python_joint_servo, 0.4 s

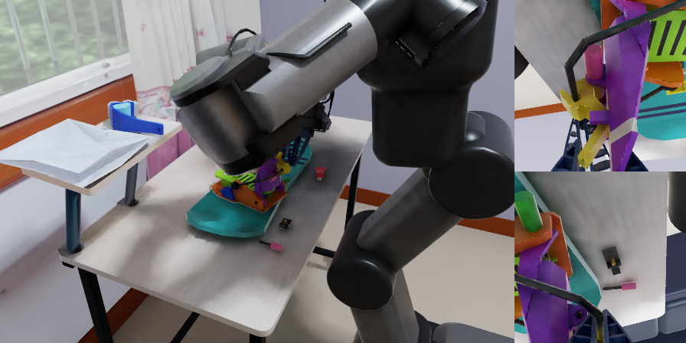R joints -59 -63 85 -129 -56 42 103, 214 -17 128, 0 52 -85, -96 23 14, 4. L joints -45 52 -53 -123 -104 -67 125, 237 12 166, -12 -49 -86, 97 -24 0, 24. Camera -64 816 601, 35 -79 -50, -91 -41 0
right.servo_j([-1.035, -1.099, 1.482, -2.259, -0.982, 0.726, 1.799])
right.gripper.move(0.004)
left.servo_j([-0.784, 0.903, -0.931, -2.151, -1.815, -1.165, 2.174])
left.gripper.move(0.024)

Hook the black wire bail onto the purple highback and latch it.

right.servo_j([-1.020, -1.091, 1.481, -2.255, -0.954, 0.723, 1.805])
right.gripper.move(0.000)
left.gripper.move(0.000)
